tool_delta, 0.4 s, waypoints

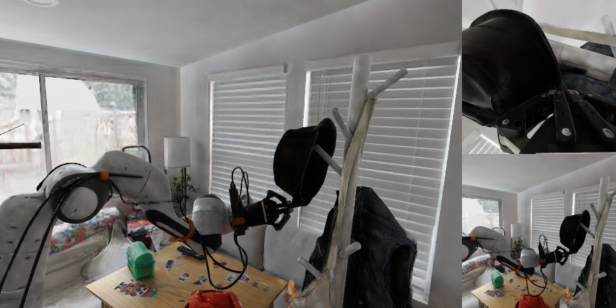R 203 256 786, 82 -38 -42, 19 88 -43, 1. Camera 650, 0 14 99, 100 -3 0

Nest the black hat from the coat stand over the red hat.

R512498490499502500499
